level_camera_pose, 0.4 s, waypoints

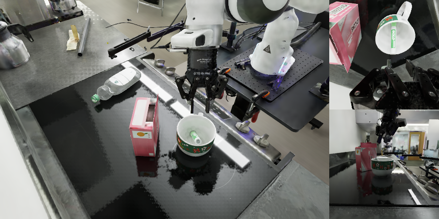R 97 449 415, 1 91 -42, 100 0 2, 39. Camera 634, 0 74 68, 100 0 0
R524612354501591458600500502039

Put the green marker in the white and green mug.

R525612353501590457600500502040
